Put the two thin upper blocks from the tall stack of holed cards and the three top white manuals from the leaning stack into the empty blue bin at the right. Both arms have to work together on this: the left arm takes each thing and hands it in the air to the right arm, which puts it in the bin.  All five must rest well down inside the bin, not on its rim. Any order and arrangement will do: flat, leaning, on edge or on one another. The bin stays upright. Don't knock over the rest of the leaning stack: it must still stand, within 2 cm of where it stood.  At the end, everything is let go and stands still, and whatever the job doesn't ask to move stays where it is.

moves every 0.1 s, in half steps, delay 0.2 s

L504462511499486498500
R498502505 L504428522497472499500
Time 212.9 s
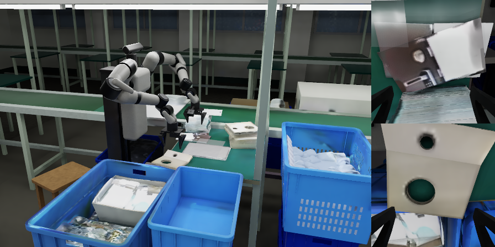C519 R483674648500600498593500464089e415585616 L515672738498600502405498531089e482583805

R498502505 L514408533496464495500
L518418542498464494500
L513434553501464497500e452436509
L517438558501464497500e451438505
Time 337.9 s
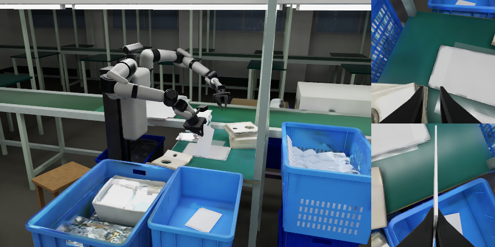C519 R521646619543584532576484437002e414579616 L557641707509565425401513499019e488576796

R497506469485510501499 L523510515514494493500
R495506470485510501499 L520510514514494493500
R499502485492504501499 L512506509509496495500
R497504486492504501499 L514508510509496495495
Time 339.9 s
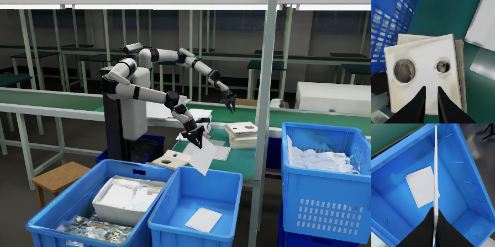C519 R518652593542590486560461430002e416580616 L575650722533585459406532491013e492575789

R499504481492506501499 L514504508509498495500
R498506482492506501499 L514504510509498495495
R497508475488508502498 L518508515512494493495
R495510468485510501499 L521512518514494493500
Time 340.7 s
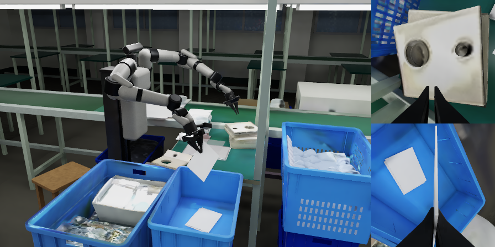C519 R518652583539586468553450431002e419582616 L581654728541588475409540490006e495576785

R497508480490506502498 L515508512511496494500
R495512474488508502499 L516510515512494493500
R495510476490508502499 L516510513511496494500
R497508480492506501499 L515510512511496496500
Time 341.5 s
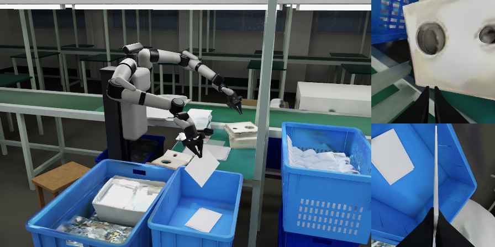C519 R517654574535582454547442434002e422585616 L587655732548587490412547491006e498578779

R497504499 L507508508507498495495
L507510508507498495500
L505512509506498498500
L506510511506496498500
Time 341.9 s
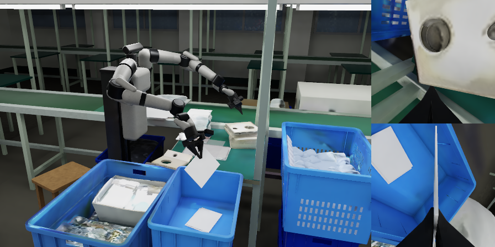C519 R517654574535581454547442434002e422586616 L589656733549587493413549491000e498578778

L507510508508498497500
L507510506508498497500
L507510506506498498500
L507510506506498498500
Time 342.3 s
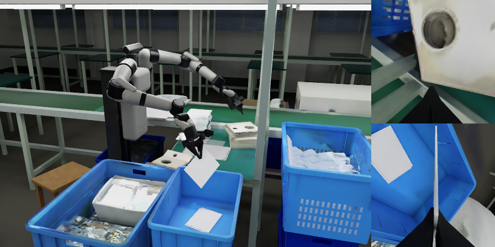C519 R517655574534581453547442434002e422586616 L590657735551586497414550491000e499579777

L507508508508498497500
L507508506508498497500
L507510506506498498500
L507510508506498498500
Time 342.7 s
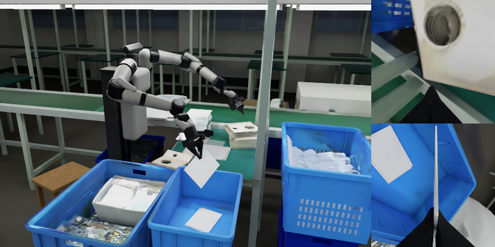C519 R517655574534581453547442434002e423586616 L592657736552585501415552492000e500580775

L505508507
L501504502
L498504501
L499504503
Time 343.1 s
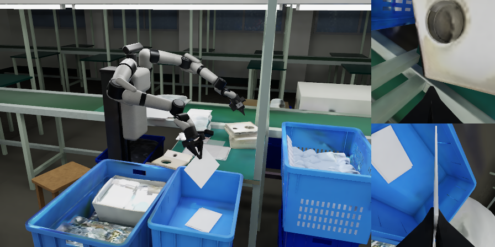C519 R517655574534581453547442434002e423586616 L593658737552585503415552492000e500581774

L498504501
L499504503
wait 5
R501512497 L502506510
R502522495 L501512519
R505530496 L501516525
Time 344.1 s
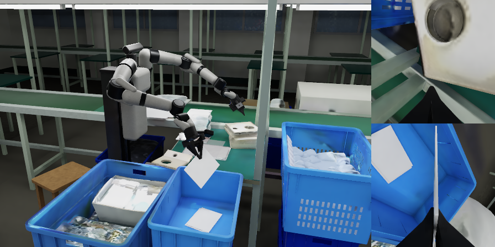C519 R517655573534581453547442434002e423586616 L593659737553585504416553492000e500581774

R510530498 L503514531
R512526498 L503512531
R512524498 L503512531
R511524496 L503512531
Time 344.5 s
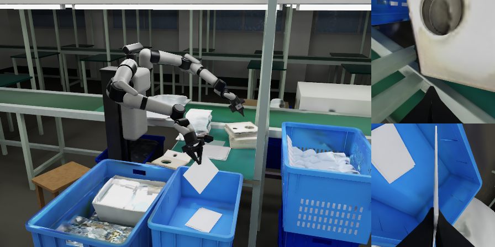C519 R516662572533582453547443433002e424590616 L593662741553585503415553493000e500582776

R512520498 L502512529
R512522498 L504512522
R511520496 L502512518
R511524496 L503512514
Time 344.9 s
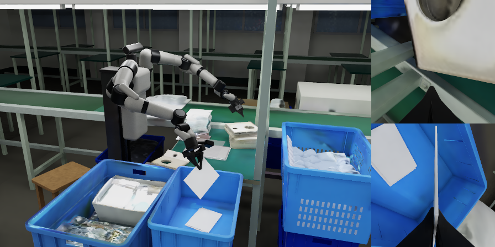C519 R517668571533582453547443433002e426593616 L593664746553585504415553493000e500583778

R511526496 L503512514
R512526498 L503512514
R512524498 L503510514
R512524498 L503510514
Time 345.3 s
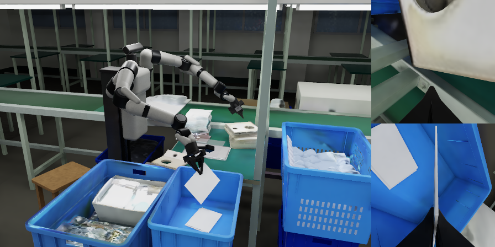C519 R517673570533582453547442433002e428596616 L593667747552585504415553493000e500584778

R511520496 L505508513
R512520498 L503510509
R511522496 L502510506
R511524496 L502512499
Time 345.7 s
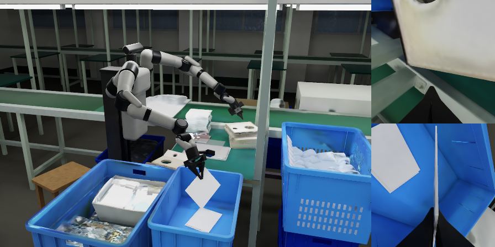C519 R518679569533582453547442433002e430601617 L593670750552585504415552493000e500586779

R511526496 L504512499
R512526498 L504512499
R512526498 L502510493
R512526498 L503510490
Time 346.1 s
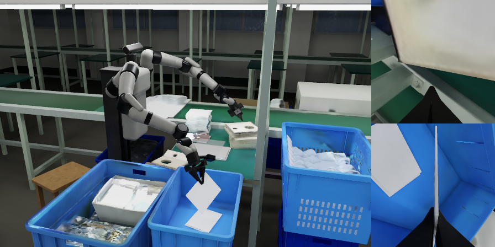C519 R519684568533582453547442433002e432604618 L593673751552585505415552493000e500587779

R510522498 L504508494
R512520498 L503504490
R514522497 L501498487
R512526498 L501496485
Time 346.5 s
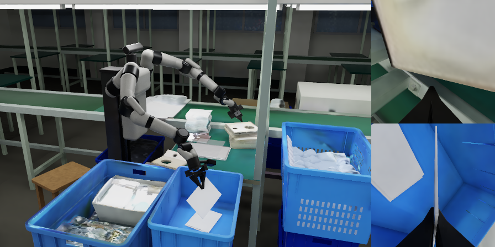C519 R520689567533582453548442433002e434608619 L592675751552585505415552493000e500589778

R510528498 L500496483
R510528498 L500496483
R511526496 L499496481
R512524498 L501496478
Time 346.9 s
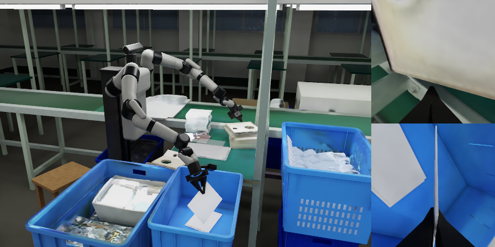C519 R521696566533582453548442434002e437612621 L592675749552585505415553493000e501589777

R511516500 L500496483
R510518503 L498496477
R509520501 L497496474
R507526502 L495498463
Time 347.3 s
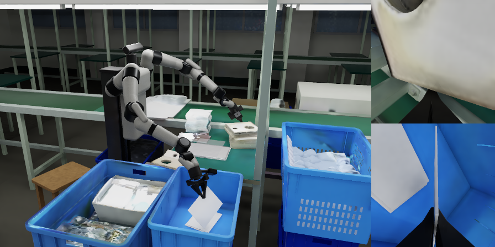C519 R521700565533582453548442434002e439616623 L592675747553585505415553493000e501589776

R506522504 L495496463
R502518510504500500526 L492498456
R499516513505500502526 L491498448
R495518515505500502520 L489498440494504500500
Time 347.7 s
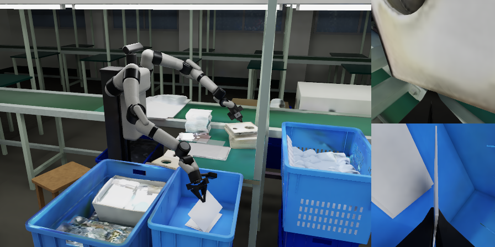C519 R521705566532582453548443433007e440618624 L592675745553584508416554493000e502590775

R496514512 L490500448494504500500
R494516513505500502522 L491500452494504502500
R494518517507500502522 L490500455
R491524522510500503513 L489500447
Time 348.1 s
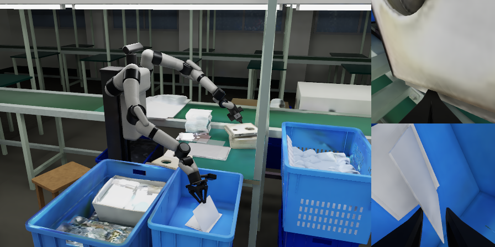C519 R520708567532583454548444433034e440620625 L591675740554584507416555493000e502590773

R492520518508500504500 L491500452494502502500
R497514514505498502522 L491490465494504502500
R499510513504500500522 L494478477494504502500
R499512515505500502514 L496470484
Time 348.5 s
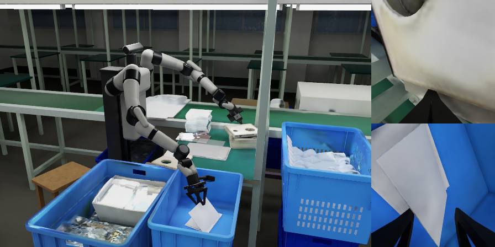C519 R518711569530585456549447431055e440621625 L590675736554584507417555493000e503590771

R497514516507500502500 L502460493
R498514518507498502500 L501460497
R495514515505498502500 L500464506
R496512512 L500474504
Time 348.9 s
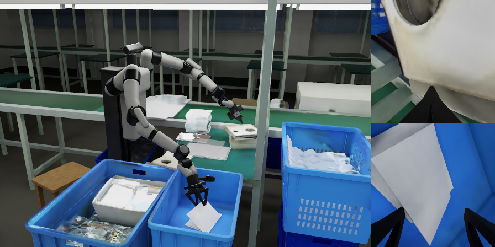C519 R518713571529586458550449430068e440621625 L590669733554584504416554494000e502588772

R495514515507500502522 L494478496498500501514
R492520520510500503522 L490478489499500498507
R489526523510500503513 L489474487499502496506
R494518519507500502500 L497480491
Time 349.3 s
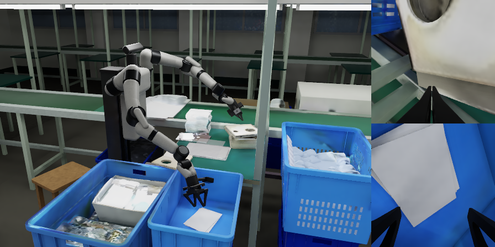C519 R516715572527587459551451429087e440622625 L589665733554584504416555494008e501585773

R500502517 L494488489499502496513
R503486514 L487494483498502494513
R502478512 L482496475497504492509
R498474501 L482498475497504492500
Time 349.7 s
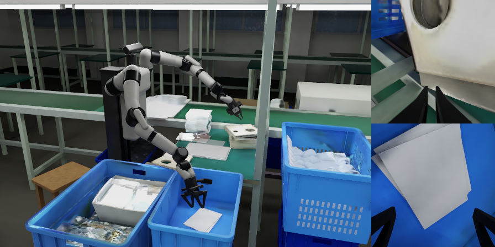C519 R515718576526589463552454428088e439622625 L588663730558582502419558496016e501584774

R497472499 L481500477499502492500
R500474504 L479504478500502494500
R500476506 L480504475498504494500
R501478504 L484502480
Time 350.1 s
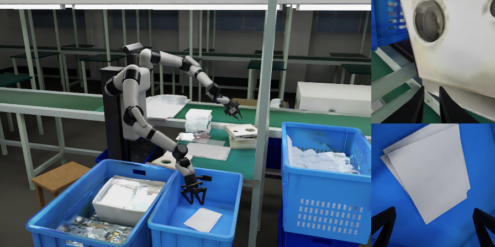C519 R514715577526589463552455427088e437620623 L585661725563577500423563497017e501584774

R503476501 L484502480499504496515
R501474504 L484502478500504494515
R501470504 L479502472498504494509
R503468501 L480504473498504494500e502518506
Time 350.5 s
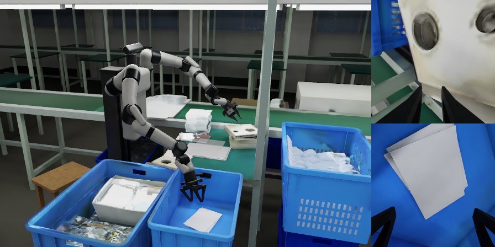C519 R513711578526589463552455427088e435617621 L583661721568574498426568500030e501586775

R503468501 L478502470498506494500e501520504
R501470504 L481502471497506492500
R502472506 L486496473499504492500
R501474504 L487496475499504492500
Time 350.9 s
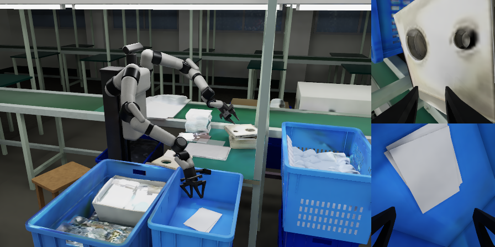C519 R513706578526589463552454428088e433614620 L578663717570572496428570502031e501589775

R500472504502500499492 L485496469497504492515
R500472504502500499492 L482498468497506492515
R501470504502500499494 L482498468497506492510e503532503
R501470504 L483498470499506492500e501536504
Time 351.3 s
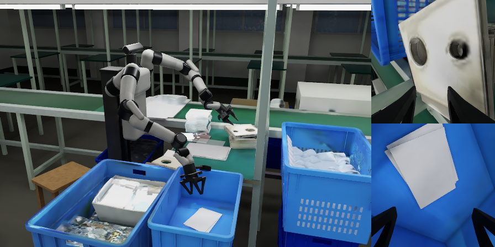C519 R513701578526589462552454428081e432611619 L575663712574567494433575504044e502592775

R500470504 L480504473498504494500
R500470504 L481504477500504494500
R500470504 L483498470499504492500
R500472506 L484494468497506492500e499536498
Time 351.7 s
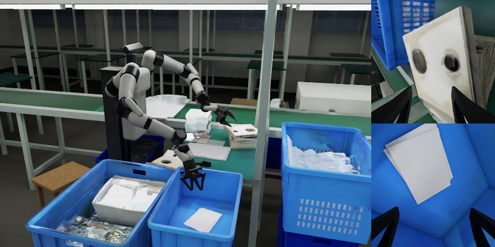C519 R513696578527589462551454428081e430607618 L572662707578562491438578505045e502597775

R500472506502500499495 L482500468498506494515e499542503
R498472507502500499494 L480506473499504496515
R498470507 L481506477498504494509
R500470506 L482498468497506492500
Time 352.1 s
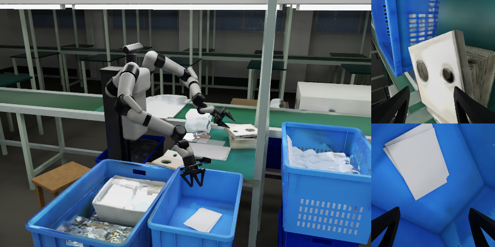C519 R513691579527588462551453428075e429604617 L569662702581558489443582508059e502603774

R500470506 L482496468499506492500e498536494
R500472506 L485494469499504492500e496542495
R498472507 L480508473497504497500
R498474507 L482504475499504496500
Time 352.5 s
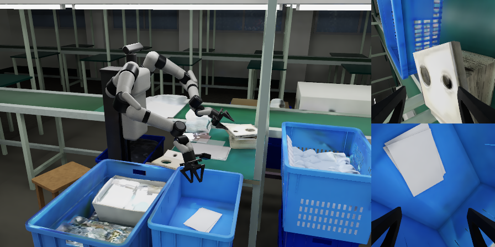C519 R513686579527588461551453428075e427601616 L566661697584552485449586509059e502607773

R500482506 L489498483
R500484506503500501495 L496494489e496518501
R499484509503500501495 Le494520507
R499480509 L496506500
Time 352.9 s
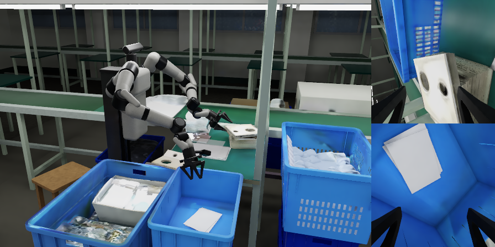C519 R512682579527588461551453428073e427598616 L564661693586549484452587510059e501612771

R500478506
R498482505 L504494499
R498484507
R499488509 Le496512506
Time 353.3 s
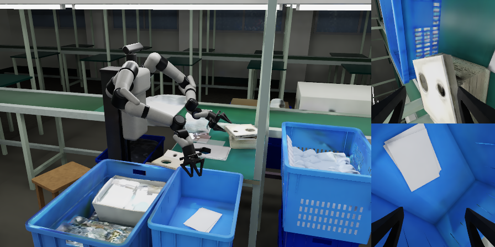C519 R512679579527588461551453428070e426597616 L563662693585550483451587510059e501614772

R498488507 Le496514506
R500488506
R498488507 L497508503
R499488509
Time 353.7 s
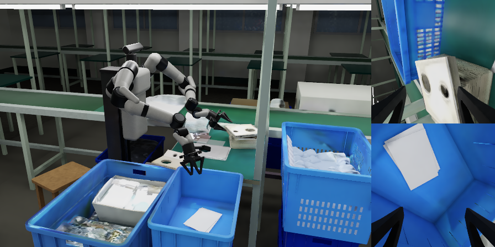C519 R512677579527588461551453428070e425595616 L564661692585550483451587509059e501615772

R499488509
R500486506
R500486506
R500486506
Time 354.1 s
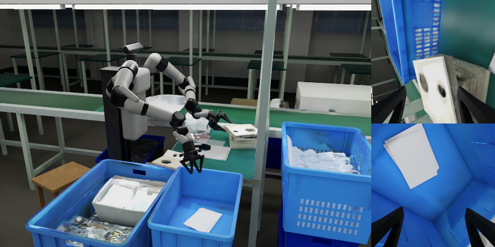C519 R512675580527588461551453428070e425594616 L563662693585550483451586510059e500615772

R499488509
R499490509
R499494509
R498496507
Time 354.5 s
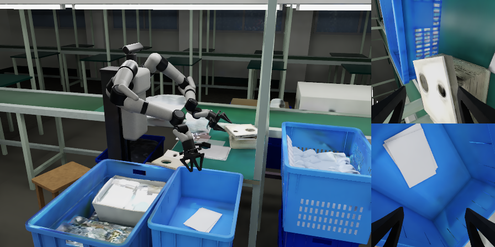C519 R512673580527588461551453428070e424593615 L563662693585550483451587510059e500615772

R498500507
R498500507
R500500506
R500498506
R500498504
hold
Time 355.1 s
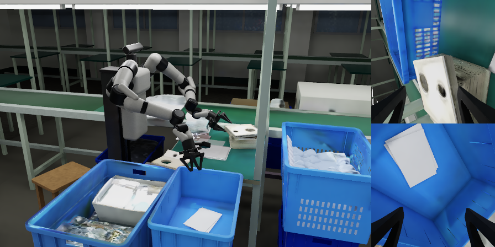C519 R512672580527588461551453428070e424592615 L563662693585550483451587510059e500615772

hold
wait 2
L503510501499500498505
L503524501499500498505
L501534502
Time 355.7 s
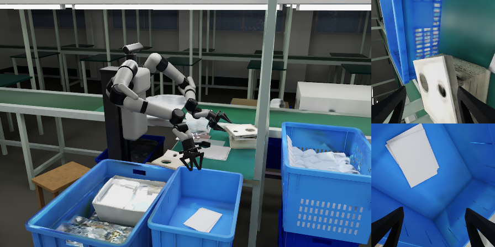C519 R512672580527589462551454428070e424592615 L563662693585550483451587510060e500616772

L503534501
L503528497
L505528496
L503518497e490524497
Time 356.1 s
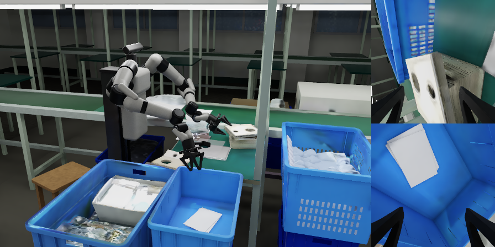C519 R512672580527589462551454428070e424592615 L564668695585550484451586510063e499619772

L509514497498498501500e493522494
L516516492
L519520489
L521522492
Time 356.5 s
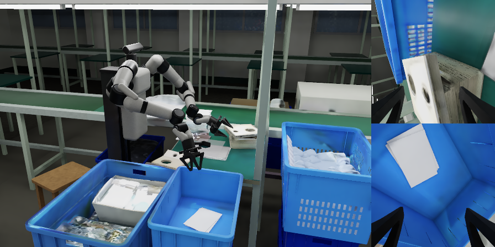C519 R512672581527589462551454428070e424592615 L567671694586549485452587508063e498623771

L523518492
L526512490
L528508490
L522506490
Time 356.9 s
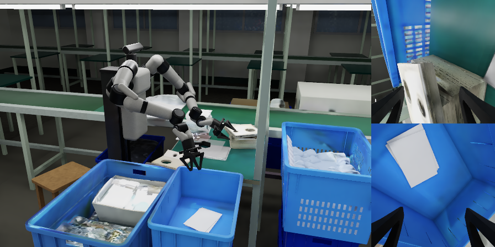C519 R512672581527589462551454428070e424592615 L571675694585550485451587508063e498624769

L524504489
L527504488
L520502491
L507498491499502498460
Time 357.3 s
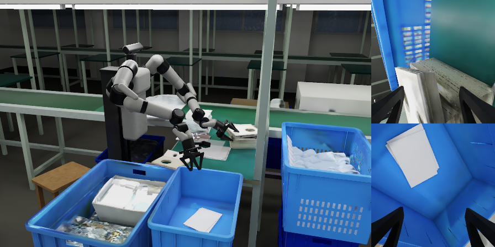C519 R512672580527589462551454428070e424592615 L576677693585551485450586508063e499625767

L501496491499502498460
L502496495499502498460
L501500497500500500468
L501502497500500500474
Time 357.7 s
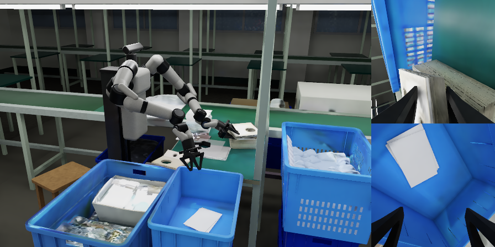C519 R512672580527589462551454428070e424592615 L577676692586549484451587508030e499625766

L500502500500500500474
L500502500500500500474
L502488499
L502478499
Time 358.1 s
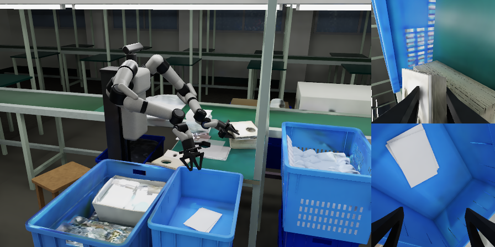C519 R512672580527589462551454428070e424592615 L577676692586549484452587508028e499624765

L504458499
L506442498501500502475
L515430499501500502477
L519428499500500500479e512462509
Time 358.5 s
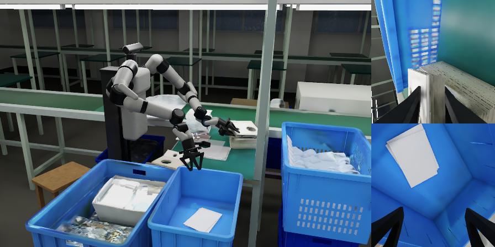C519 R512672580527589462551454428070e424592615 L578669691586549484452587508022e500621766

L516418498500500500481e512458509
L511410496500500500483
L509434497499500496485
L508460497500500494485
